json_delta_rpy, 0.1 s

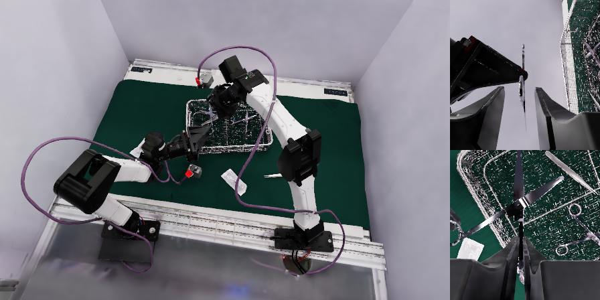R 387 9 196, 19 54 -82, 94 -35 -1, 4. L 315 53 190, 36 -93 -1, -1 1 -100, 33. Camera -159 -41 932, 48 3 -88, 6 -100 0

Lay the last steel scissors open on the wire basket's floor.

{"right": {"position": {"x": 3.6, "y": -0.5, "z": -6.4}, "rotation": {"roll": 0.0, "pitch": 0.0, "yaw": -0.3}, "grip": 0.00}, "left": {"position": {"x": 0.1, "y": 12.7, "z": 0.8}, "rotation": {"roll": -0.1, "pitch": -0.1, "yaw": 0.9}, "grip": 0.40}}
